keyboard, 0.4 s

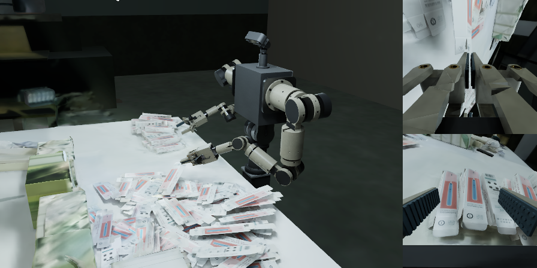R -139 756 2148, -86 41 -30, -43 -26 87, 76. L -89 757 1674, -83 44 34, -49 -87 -6, 2. Camera 861, 0 34 94, 100 0 0

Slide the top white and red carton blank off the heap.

R> a6 r1 s22 l2 L> d11 r4 w14 i2 e4 x2
